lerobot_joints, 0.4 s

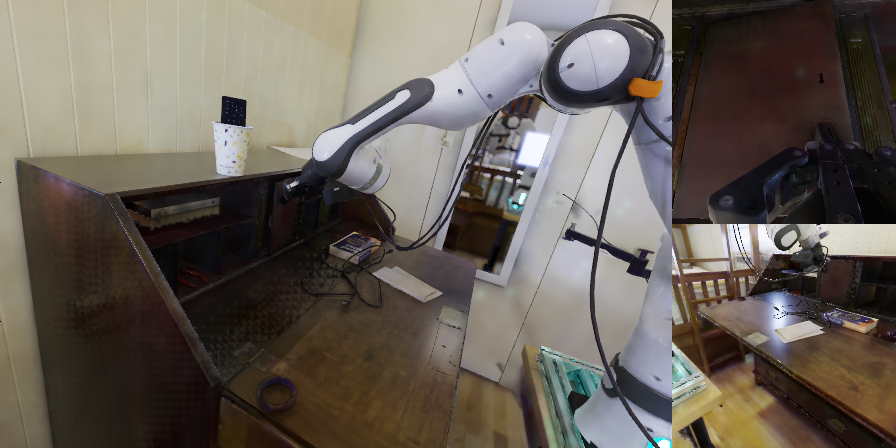R joints -8 32 -2 -102 29 179 -27, 792 -179 175, 67 -12 -73, 17 98 0, 0. Camera 366 587 421, 31 -90 -32, -91 -38 17
{"j1.pos": -8.3, "j2.pos": 32.0, "j3.pos": -1.8, "j4.pos": -102.5, "j5.pos": 29.4, "j6.pos": 178.7, "j7.pos": -27.5, "grip.pos": 0}

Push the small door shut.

{"j1.pos": -6.7, "j2.pos": 35.4, "j3.pos": -3.4, "j4.pos": -97.6, "j5.pos": 29.5, "j6.pos": 178.8, "j7.pos": -26.7, "grip.pos": 0}
